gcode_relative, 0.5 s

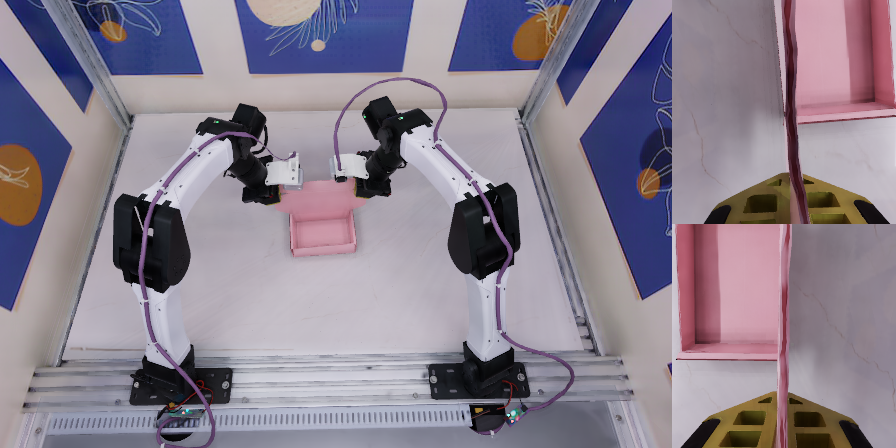R 396 -69 130, 5 40 -91, 99 8 9, 1. L 385 117 127, 6 -36 -93, -100 0 -6, 1. Camera -179 -11 955, 51 -1 -86, -2 -100 0

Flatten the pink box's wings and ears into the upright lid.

T1 G91 G1 X0.4 Y0.1 Z-0.1 A0.2 B-0.1 C-0.2 S0.0
T2 G91 G1 X0.0 Y0.0 Z0.0 A0.0 B0.0 C0.0 S0.0
